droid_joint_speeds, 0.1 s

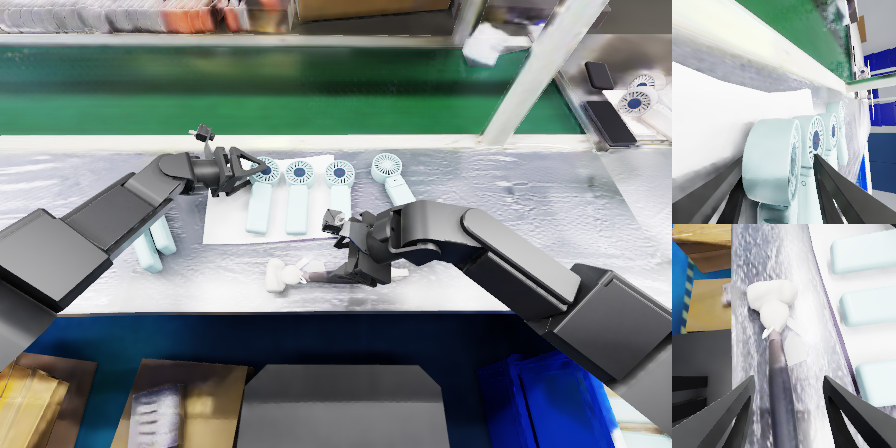R joints -22 24 50 -100 -37 34 57, 419 20 71, 6 66 -75, 99 -10 -1, 54. L joints 32 -34 -47 58 105 -14 -41, 638 198 42, 45 -76 -47, -8 -55 83, 52. Torso joints 62. Base. Camera 217 26 549, 50 0 -87, 0 -100 0

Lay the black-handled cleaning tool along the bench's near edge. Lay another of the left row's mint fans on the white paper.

[0.40, 0.19, -0.40, -0.27, 0.19, -0.73, 0.04, 0.40, 0.00, -0.24, 0.07, 0.28, 0.15, 0.35, -0.10, 0.48, 0.000, 0.000, 0.000, 0.00]
